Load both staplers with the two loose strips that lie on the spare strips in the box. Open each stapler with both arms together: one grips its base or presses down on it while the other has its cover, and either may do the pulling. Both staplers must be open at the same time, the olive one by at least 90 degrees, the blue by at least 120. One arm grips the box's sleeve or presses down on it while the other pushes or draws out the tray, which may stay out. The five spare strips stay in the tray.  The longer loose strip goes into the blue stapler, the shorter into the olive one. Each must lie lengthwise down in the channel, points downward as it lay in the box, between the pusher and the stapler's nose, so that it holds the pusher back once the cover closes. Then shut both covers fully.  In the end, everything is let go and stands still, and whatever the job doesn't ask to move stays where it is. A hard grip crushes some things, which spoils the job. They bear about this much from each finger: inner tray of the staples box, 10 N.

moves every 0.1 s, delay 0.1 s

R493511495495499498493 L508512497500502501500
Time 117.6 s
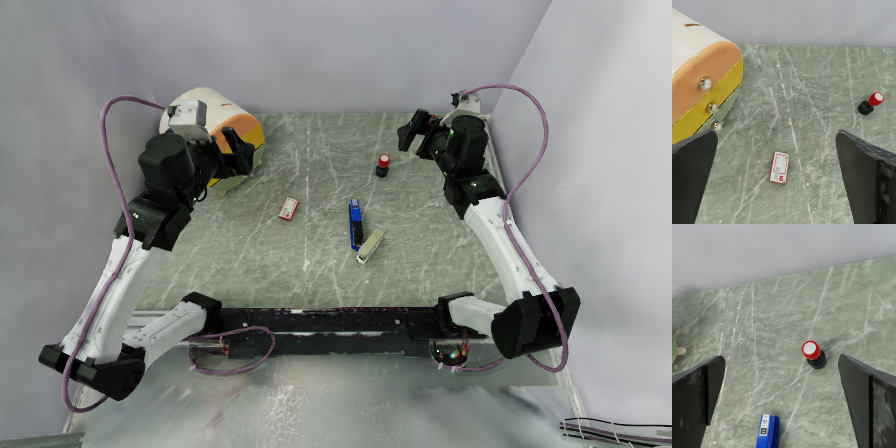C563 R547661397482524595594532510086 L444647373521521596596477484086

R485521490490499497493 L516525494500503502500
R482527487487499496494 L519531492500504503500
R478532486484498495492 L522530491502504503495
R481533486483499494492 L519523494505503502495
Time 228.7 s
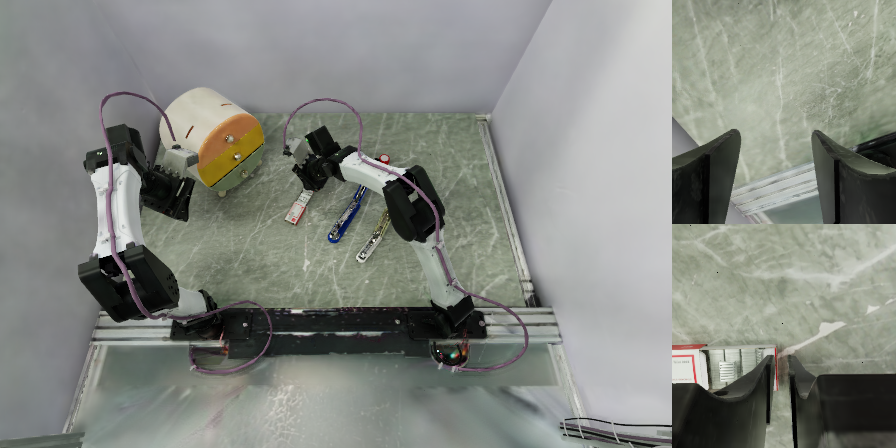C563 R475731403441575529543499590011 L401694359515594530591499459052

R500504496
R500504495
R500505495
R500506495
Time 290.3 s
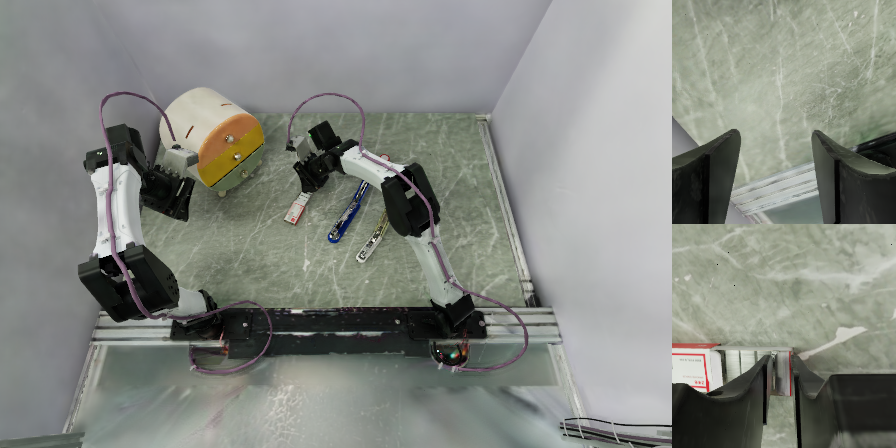C563 R474732402435575515542519589015 L401694359515594530591499459052

hold
hold
R500499501498500501500
R500498501496500502500
R500498501495500502500
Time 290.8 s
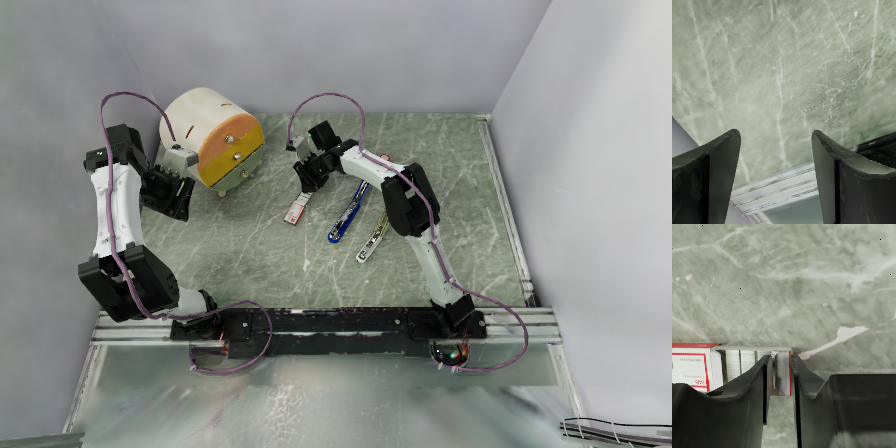C563 R474732402435575514542520588015 L401694359515594530591499459052

R500498501494500503500
R500498501494500503500
R500498501494500504500
R500498501493500504500
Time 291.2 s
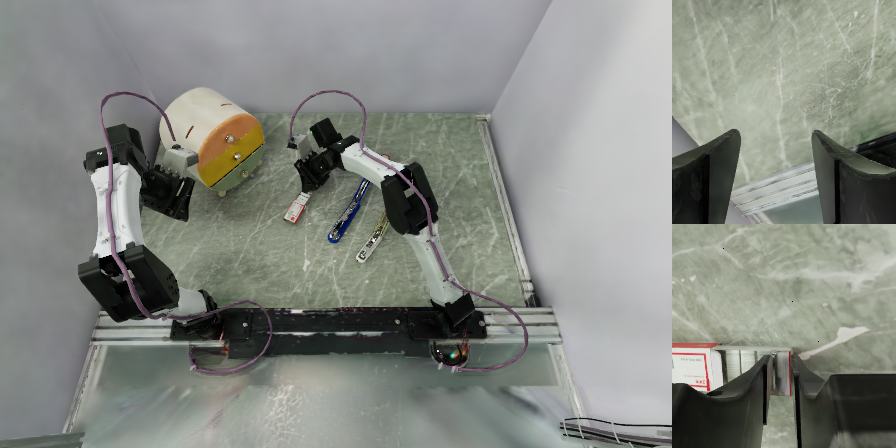C563 R474732402433574509542528587015 L401694359515594530591499459052

R500497501493500504500
R500497501495500503500
R500498500498500502500
R500498500
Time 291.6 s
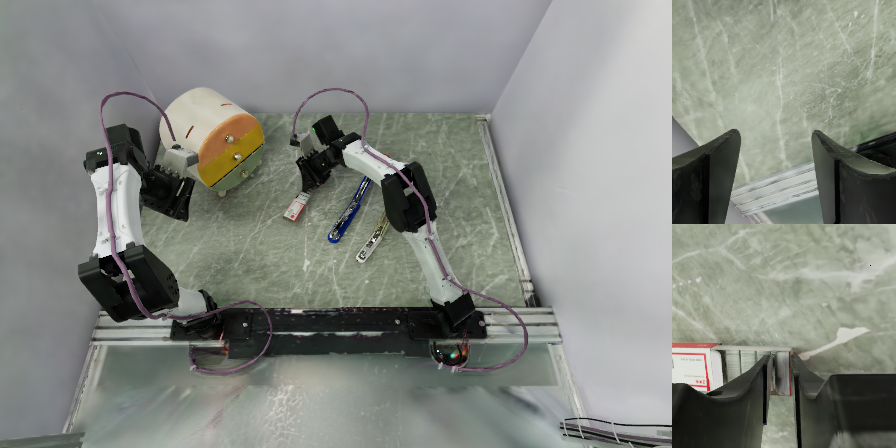C563 R474732402431572505541534585015 L401694359515594530591499459052

R499498500
R499498500
R499498501
R499498501
R499498501
R499498500
R500498501
hold
R499498500
R499498500
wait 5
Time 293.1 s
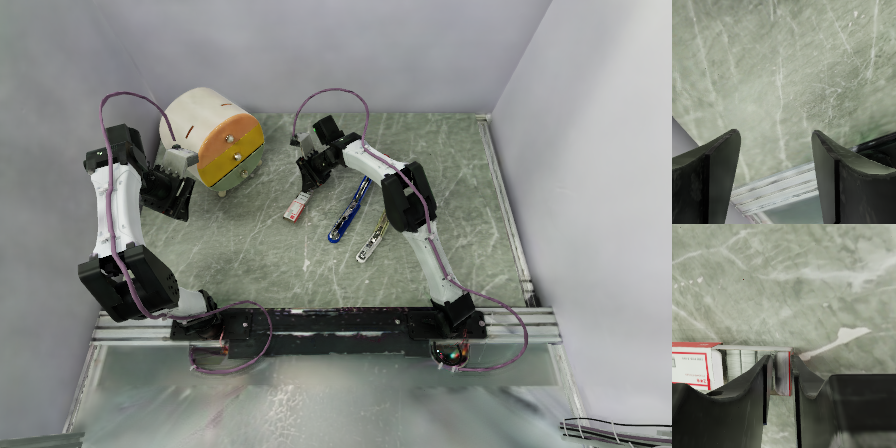C563 R474732402430572504541534585015 L401694359515594530591499459052

hold
hold
R501498501
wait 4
R501499500503500498504
R500499500506500497500
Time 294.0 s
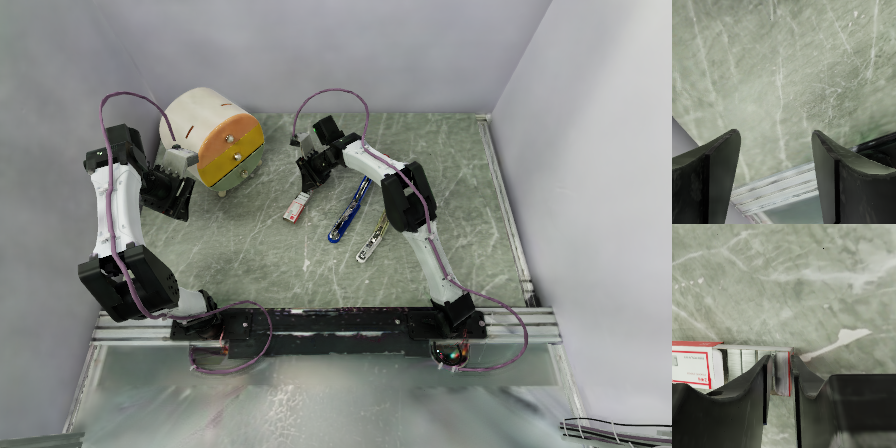C563 R474732402430571504541534585015 L401694359515594530591499459052

R500499500509500496500
R502499502511500494500
R500499501512500494509
R498499501512499494500
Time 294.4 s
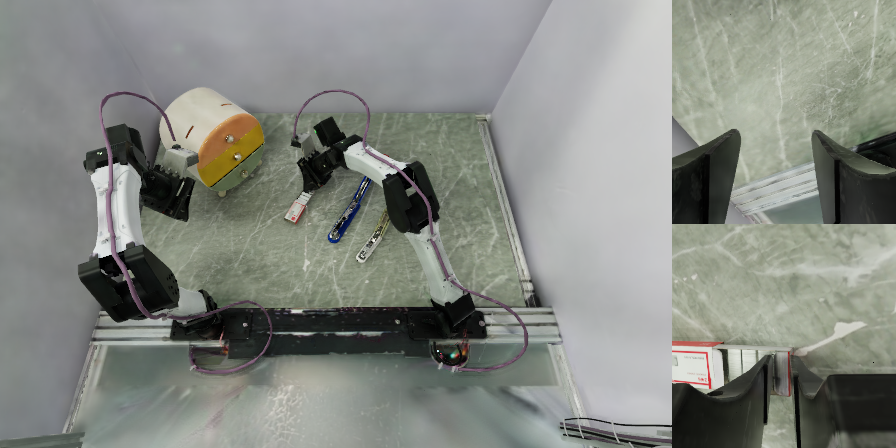C563 R475732402432573509543528586014 L401694359515594530591499459052

R498499501511499495514
R498499502509499495506
R498498502510499495508
R496494502511499496500
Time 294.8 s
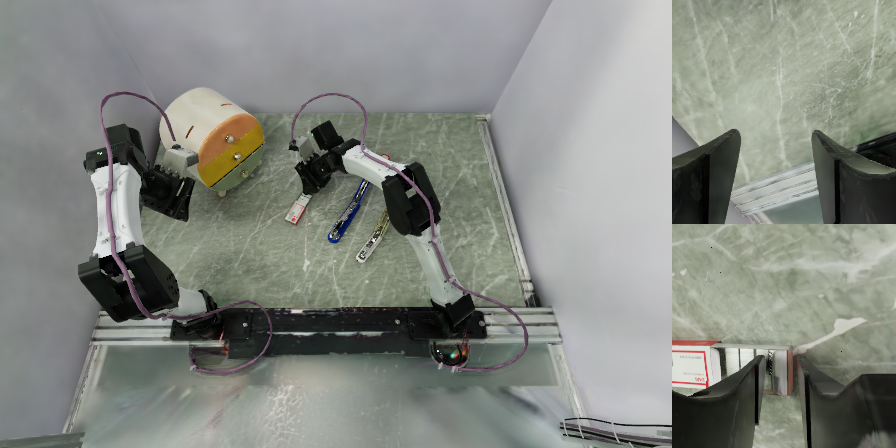C563 R475733401435575514544522587023 L401694359515594530591499459052

R496494502514499495500
R496494502515499494500
R496494501517498493500
R496494501517498493500
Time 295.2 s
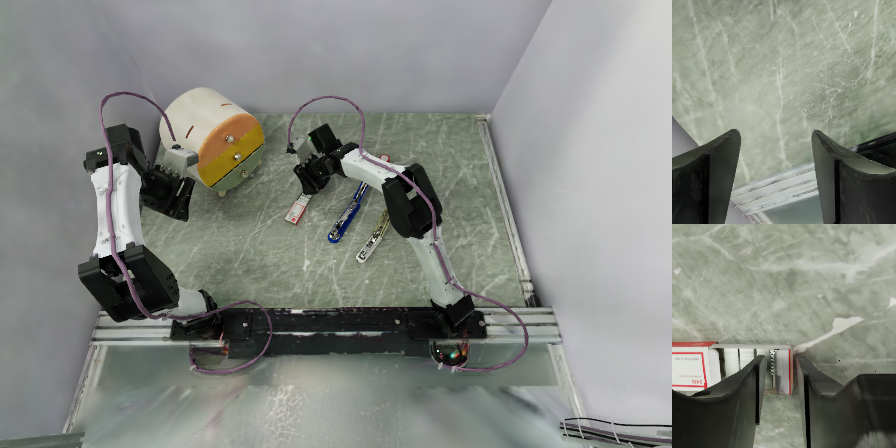C563 R475733401439576521545511589024 L401694359515594530591499459052

R496494501517498493500
R496494502517499493500
R496494503513499495500
R496495504510499497500
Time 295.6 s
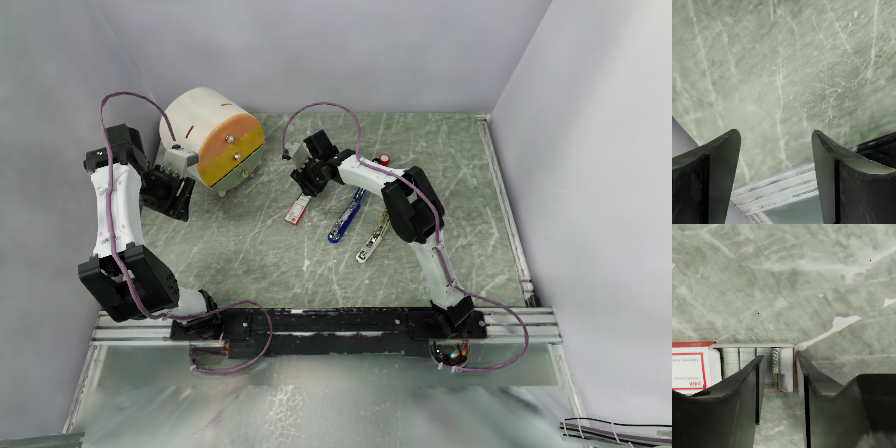C563 R475732401443577530544497590024 L401694359515594530591499459052

R496495504506499498500
R497496504505499499500
R496495503504499499500
R496496503504499499500
